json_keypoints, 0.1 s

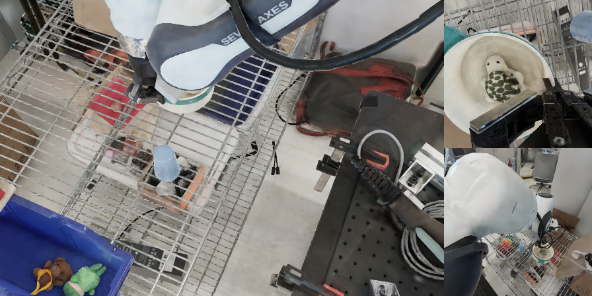R 683 -31 118, 1 -3 -100, 17 98 -3, 4. Camera 371 351 848, 20 -41 -89, -90 -45 0
{"arm": {"points": [681.7, -26.9, 238.3, 681.4, -42.9, 118.8, 685.6, -19.2, 118.0]}}

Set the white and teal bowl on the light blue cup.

{"arm": {"points": [661.8, 59.5, 273.2, 658.9, 45.6, 153.6, 663.0, 65.2, 152.9]}}
